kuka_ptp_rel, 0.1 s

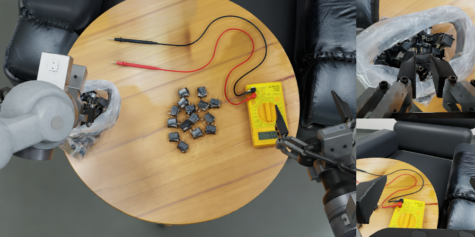R joints -101 75 32 128 12 -13 -2, 418 -211 164, 95 15 -27, 15 -99 -1, 98. L joints -38 -45 99 -108 -131 23 -42, 466 179 68, 29 -8 -96, -27 -96 -1, 20. Camera 170 28 1112, 24 -2 -97, -10 -99 0

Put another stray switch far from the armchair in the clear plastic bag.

L: PTP_REL {A1 -0.04, A2 0.01, A3 0.00, A4 0.02, A5 0.01, A6 0.02, A7 0.05}
L: GRIP(0.0)
